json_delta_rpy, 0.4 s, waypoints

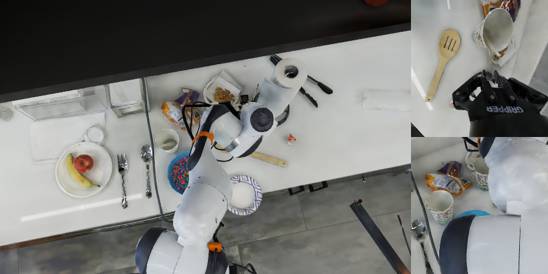R 727 -330 124, 40 1 -91, 91 8 40, 30. Camera 322 -159 1265, 27 -2 -96, -8 -100 0

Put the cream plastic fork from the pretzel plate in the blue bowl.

{"arm": {"position": {"x": 70.1, "y": -1.6, "z": -97.9}, "rotation": {"roll": -0.2, "pitch": -1.1, "yaw": -0.6}}}
